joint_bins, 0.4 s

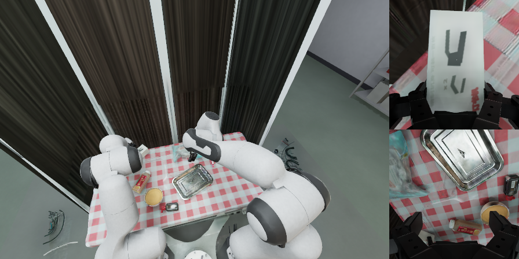R joints 14 -11 10 -134 26 131 59, 449 7 294, 3 34 -94, -100 10 0, 85. L joints 11 37 7 -109 -54 149 58, 640 419 42, 33 -27 -90, -64 -77 -1, 57. Camera -117 9 1115, 68 -4 -73, -7 -100 -1

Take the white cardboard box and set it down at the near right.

128 128 128 128 128 128 128 255 116 81 126 93 154 108 139 51
